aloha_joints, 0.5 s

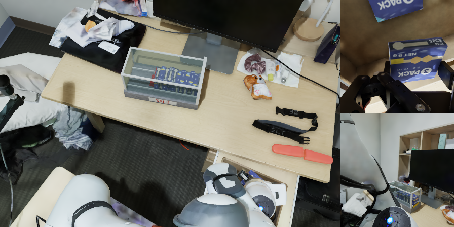R joints -85 52 29 -130 -15 191 -31, 397 -404 14, 45 -4 -89, 34 93 13, 70. Camera 49 -212 1122, 39 17 -90, 40 -92 0
[-1.488, 0.902, 0.499, -2.264, -0.258, 3.341, -0.542, 0.80]

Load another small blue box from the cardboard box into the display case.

[-1.510, 0.863, 0.518, -2.300, -0.258, 3.305, -0.512, 0.79]
